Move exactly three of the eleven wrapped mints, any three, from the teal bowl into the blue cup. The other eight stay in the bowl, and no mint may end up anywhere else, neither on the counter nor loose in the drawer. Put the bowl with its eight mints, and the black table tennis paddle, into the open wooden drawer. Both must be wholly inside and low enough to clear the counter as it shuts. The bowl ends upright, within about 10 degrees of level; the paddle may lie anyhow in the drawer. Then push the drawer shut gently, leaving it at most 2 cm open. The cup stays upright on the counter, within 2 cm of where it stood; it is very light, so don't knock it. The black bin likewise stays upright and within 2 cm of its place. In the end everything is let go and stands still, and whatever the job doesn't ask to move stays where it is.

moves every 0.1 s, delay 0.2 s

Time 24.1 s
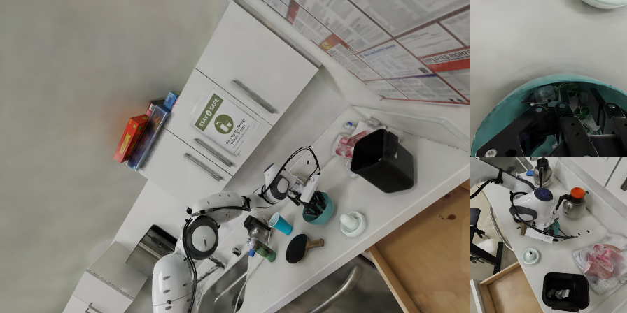C504 R489642464497600497411496455026e412525393

hold
hold
R499500498
R499500498
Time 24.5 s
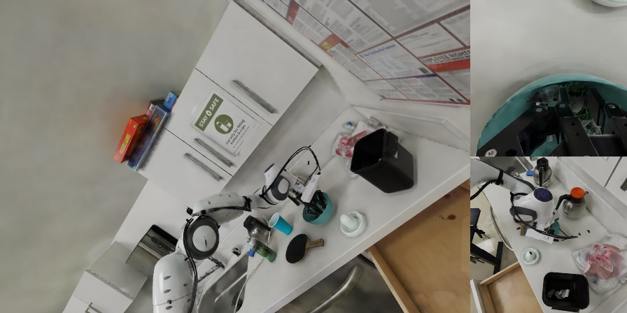C504 R490643464498600498411497455026e412525393

R499499498
R499499499
R499499499
R499498499
R499498499
R499498499500500501473
R499498499500500501473
R499498499500500501476
R499497499500500501486
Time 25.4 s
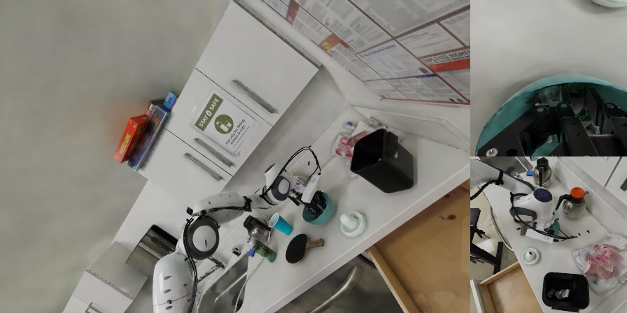C504 R490643464498600498411497455019e412525393

R498491500500500500488
R498485500499500500488
R498478499499500501488
R497474498
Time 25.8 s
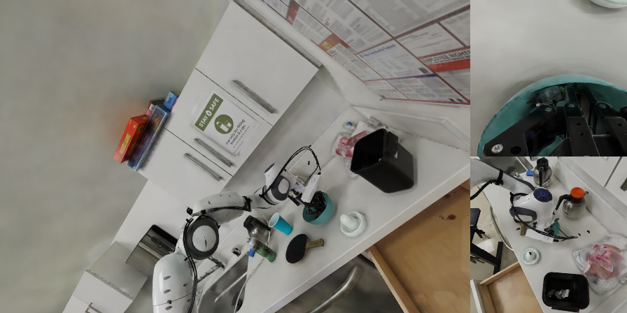C504 R491643464498600498411498455012e412525393

R496467497
R496462496
R496472496
R497483496
